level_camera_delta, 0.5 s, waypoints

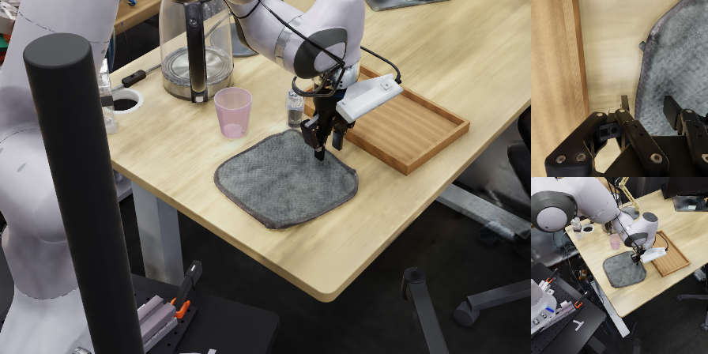R 123 956 1155, -1 100 -1, -75 -1 -67, 46. Camera 969, 0 66 75, 100 0 0

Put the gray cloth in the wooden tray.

R501503504500500499459
